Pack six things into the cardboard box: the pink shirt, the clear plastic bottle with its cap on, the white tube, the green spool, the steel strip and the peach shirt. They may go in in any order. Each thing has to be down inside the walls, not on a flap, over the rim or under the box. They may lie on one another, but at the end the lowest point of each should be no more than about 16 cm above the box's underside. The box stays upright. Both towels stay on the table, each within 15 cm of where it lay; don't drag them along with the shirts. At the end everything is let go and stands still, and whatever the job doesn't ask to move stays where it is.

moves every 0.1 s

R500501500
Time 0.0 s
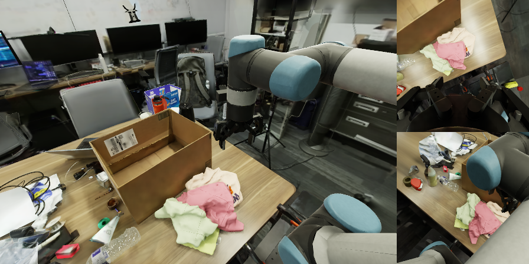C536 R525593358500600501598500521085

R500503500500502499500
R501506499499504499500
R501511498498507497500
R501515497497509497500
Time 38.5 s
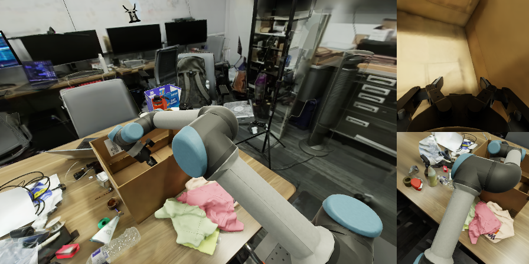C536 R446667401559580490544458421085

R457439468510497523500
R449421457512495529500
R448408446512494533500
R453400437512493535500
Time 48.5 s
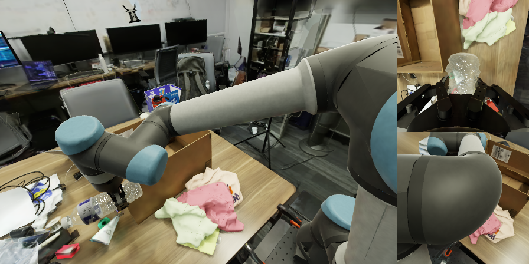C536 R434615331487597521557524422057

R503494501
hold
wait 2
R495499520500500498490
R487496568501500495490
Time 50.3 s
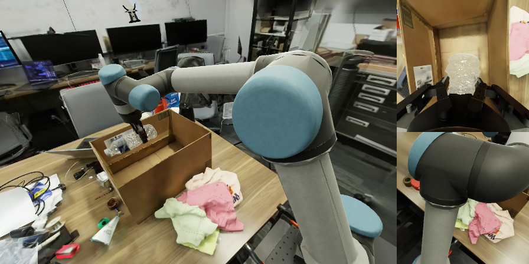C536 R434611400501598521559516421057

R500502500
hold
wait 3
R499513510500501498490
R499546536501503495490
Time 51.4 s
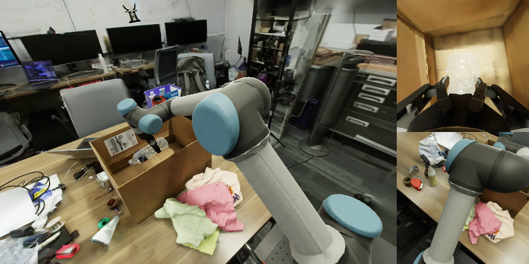C536 R437649425517596523555510417057

R522584550502505491490
R525589549502504491490
R513541523501502496490
R503509507
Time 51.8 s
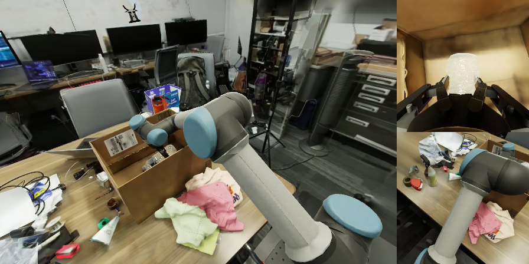C536 R444674439527593524553506415057

R499499502
R500499502
hold
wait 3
R500499500500500500528
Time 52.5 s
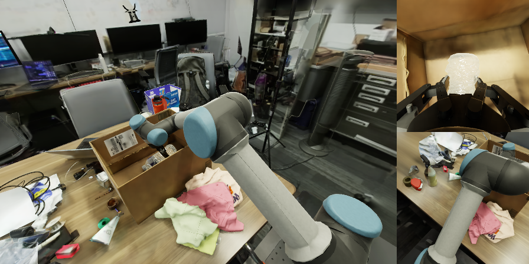C536 R444673439527593524552507415057

R500499500500500500528
R500499500500500500528
R499499500500500500522
R499499500500500500510
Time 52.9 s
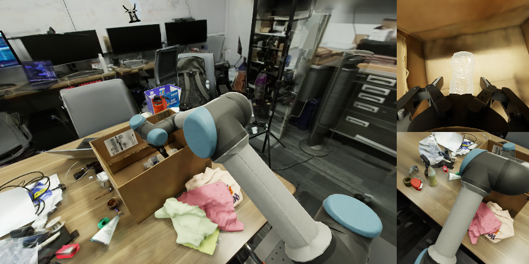C536 R444673440527593524552507415085

hold
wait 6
R500497500
R500493500
R500487500
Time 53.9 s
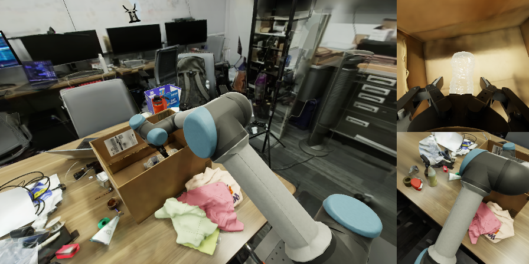C536 R444673439527593524552506415085

R499482501
R499478501
R499479501
R499480501
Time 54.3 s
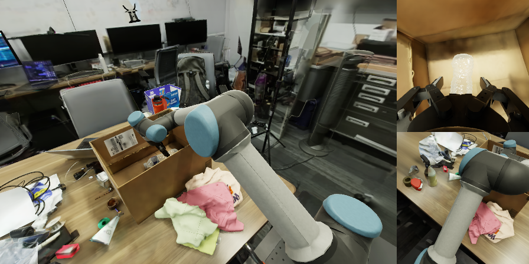C536 R444669439528593523552506415085

R498486502
R498489502
R498491501
R499493501
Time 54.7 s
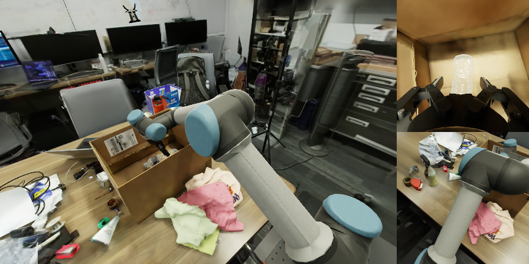C536 R444667439528593524552506415085

R499493501
R499495501
R500496500
R500498500
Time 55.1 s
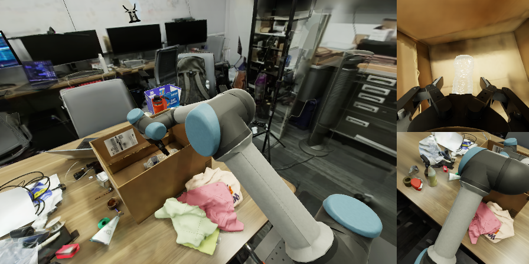C536 R444665440527593524552507415085

hold
hold
hold
R486487486501496502500
R454452448506488507500
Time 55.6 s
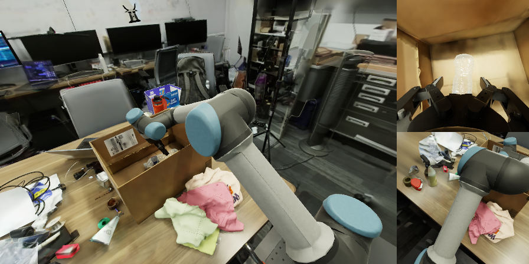C536 R441662437525593526555509417085

R419407393511476515500
R438426412509481512500
R440413386509477515500
R448404365510475517500
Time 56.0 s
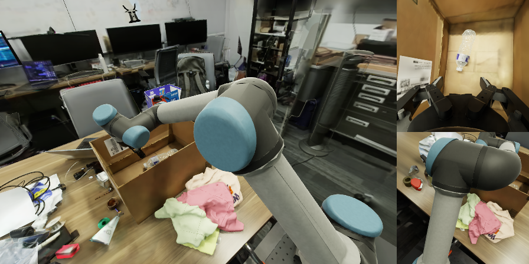C536 R417632400499591541571529436085

R457416379508478515500
R477432399506482513500
R490456431503488509500
R492464441503490507500
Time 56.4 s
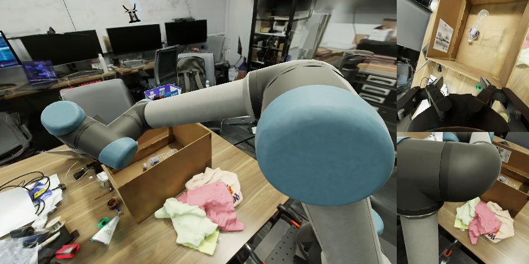C536 R407607365476586545577545455085

R499492484501497502500
hold
R500503499
hold
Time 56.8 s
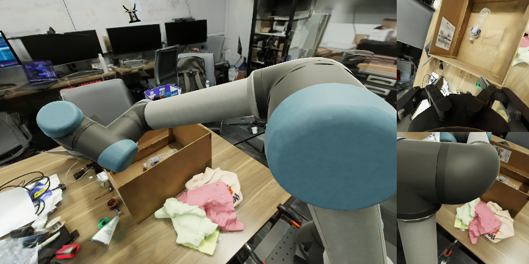C536 R407605361473585545577547458085

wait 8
R495520491499499499500
R484566468498497497500
R476621438497494495500
R483596450498495496500
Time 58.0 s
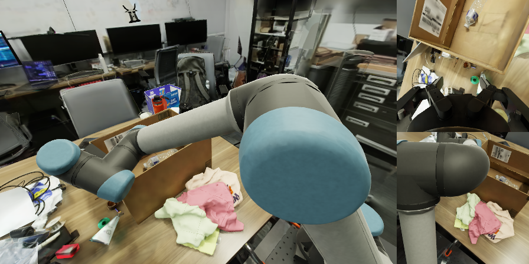C536 R401630348474587542581543460085

R493606442498494496500
R502605441498494496500
R503591449499495496500
R505552471499497498500
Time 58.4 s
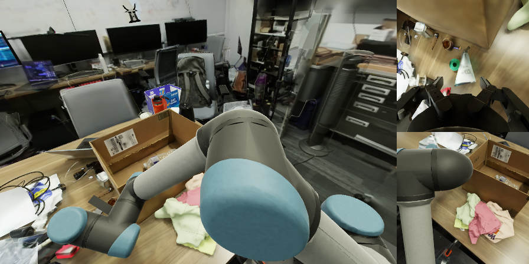C536 R401663330475589539585539465085

R503518490
R502515492
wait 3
R499504502
R498508504
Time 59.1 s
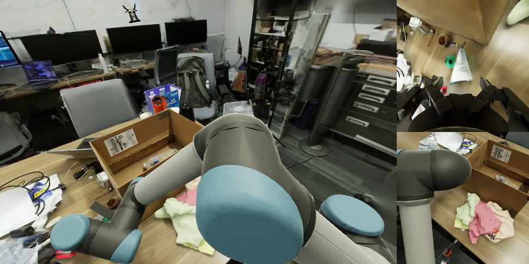C536 R402667327475589538586538466085

R497512506
R497513507
R496514508
R496515509
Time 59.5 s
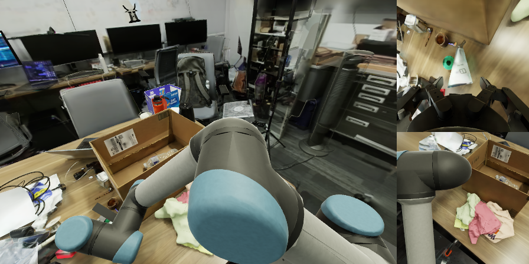C536 R401672329475589538586538466085

R496510507
R497510507
R496509507
R496512508
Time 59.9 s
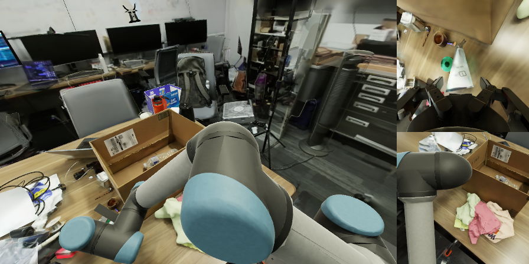C536 R400676331475589538586538466085

R496511507
R497510507
R497507506
R497506506
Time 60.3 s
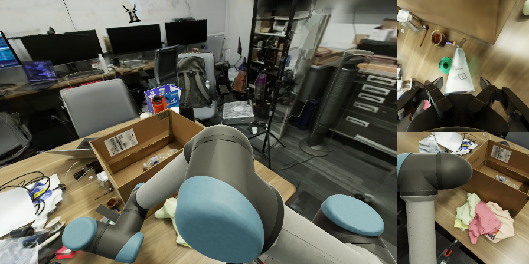C536 R399679332475589538586538466085

R497507506
R498507506
R499504504500501500460
R499501503500501500460
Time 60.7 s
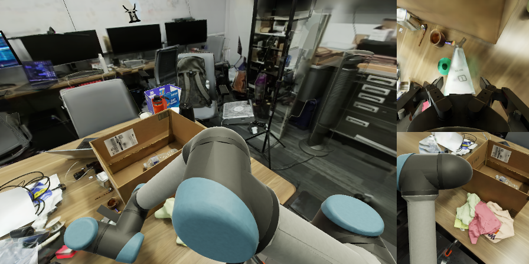C536 R399681333475589538586538465077

R499500503500500500460
R499500502500500500460
R500501502500500500460
R500501502500500499460
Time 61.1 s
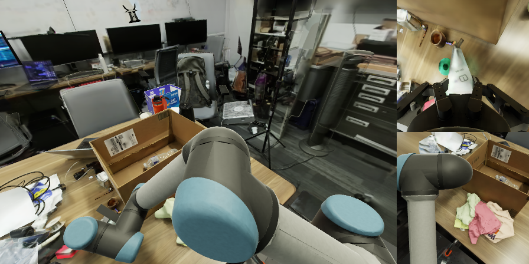C536 R398681334475589538586539465044

R500501501500500499460
R500501501500500499460
hold
hold
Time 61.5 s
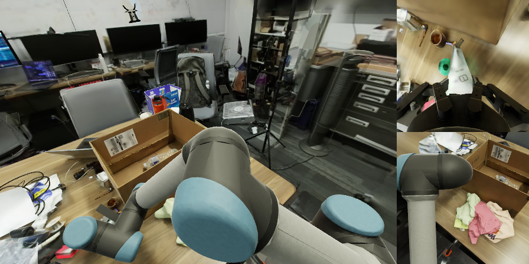C536 R398681334476589538586538466044

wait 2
R501495500
R501489500
R501489500
R499485501
R499481501
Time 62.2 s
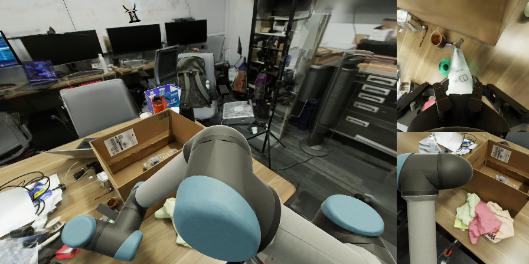C536 R399680334477590538586537466044

R498482501
R498486500
R498491500
R498491500
R498491500
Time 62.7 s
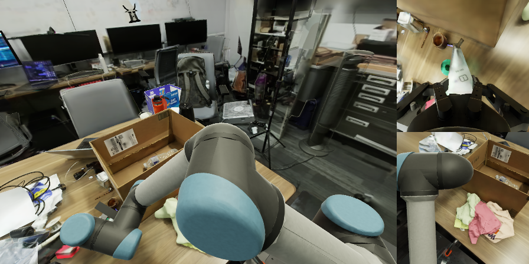C536 R399677334477590538586537465044

R498491500
R498493500
R499495500
R499497500
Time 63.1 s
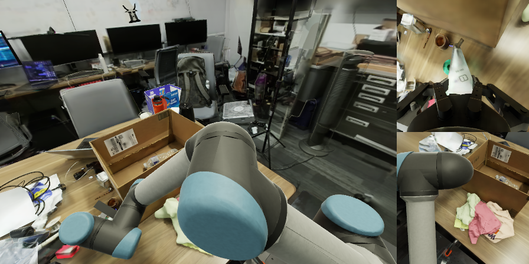C536 R398676334476589538586538466044

R499498500
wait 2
R498496501
R493485502499500500490
R486469505498501499490
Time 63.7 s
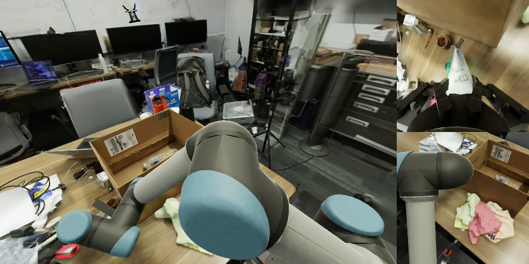C536 R397673334476590537586537465044

R481452507497501498490
R480438509496501497490
R482427510495501497490
R485418510495501497490
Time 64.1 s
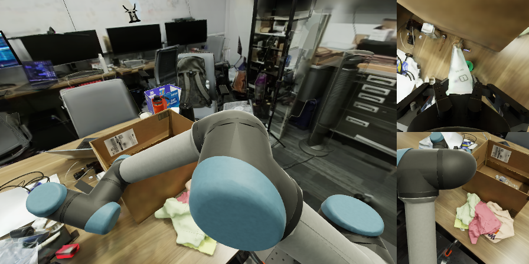C536 R391654337480592534587533463044

R490414509495501497490
R497414507495501497490
R503420506495501498490
R506430504496501498490
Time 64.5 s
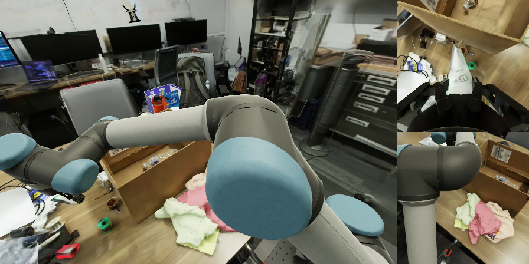C536 R390621339484595527588526460044

R507445503497501499490
R505464502
R503484502
R500495501
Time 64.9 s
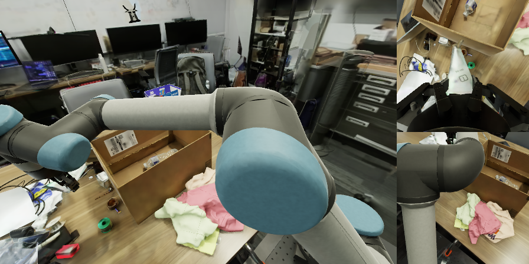C536 R391609340485596526588525459043

hold
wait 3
R506500516498502498490
R521502555493505495490
R543504598488509492490
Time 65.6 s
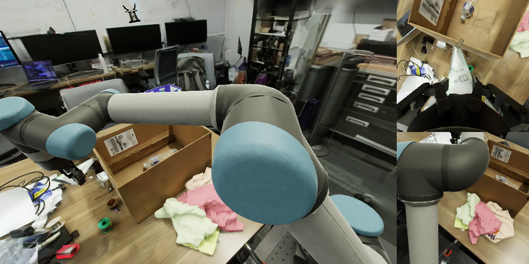C536 R396610351490597521587519454043

R562504622484512492490
R567501613484513494490
R551500578488509496490
R526500536494504498490
